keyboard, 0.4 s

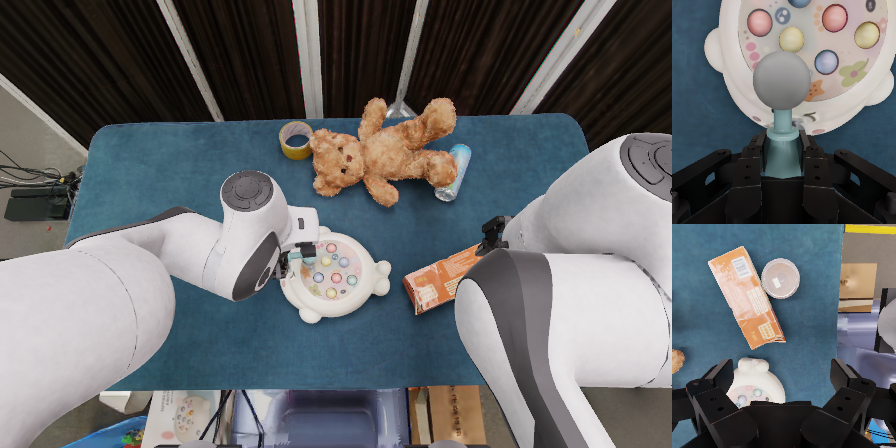R 224 537 119, 0 100 -2, 0 -2 -100, 85. L -121 760 225, 0 100 1, 11 1 -99, 26. Camera 854, -1 93 37, 100 1 0

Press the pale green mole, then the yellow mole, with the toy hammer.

L> f6 x25
